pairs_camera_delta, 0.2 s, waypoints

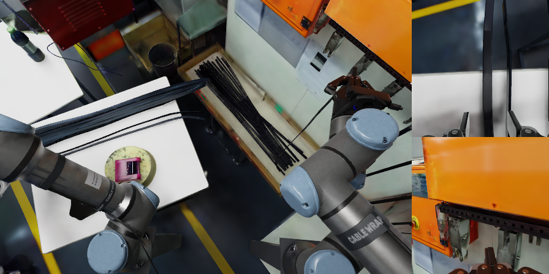R 392 -172 652, 32 -84 43, 95 29 -15, 0. L -764 120 1100, -9 41 91, -36 -86 35, 45. Camera 1071, -4 -36 -93

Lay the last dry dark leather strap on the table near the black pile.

R: position x=+0 y=+0 z=+0 | L: position x=-1 y=-18 z=-48 rotation rx=+0.0 ry=+0.1 rz=+0.0 grip=-1
